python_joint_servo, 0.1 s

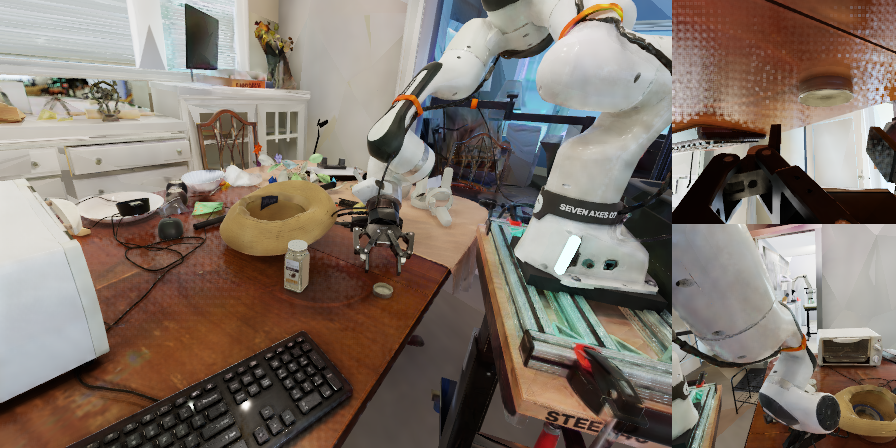R joints -74 55 42 -141 3 142 -139, 318 49 48, -20 80 -57, -97 -23 1, 65. Camera 264 665 421, 24 -88 -41, -95 -30 8
arm.servo_j([-1.286, 0.959, 0.725, -2.456, 0.047, 2.478, -2.431])
arm.gripper.move(0.065)

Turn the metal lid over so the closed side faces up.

arm.servo_j([-1.278, 0.962, 0.712, -2.449, 0.041, 2.474, -2.445])
arm.gripper.move(0.066)
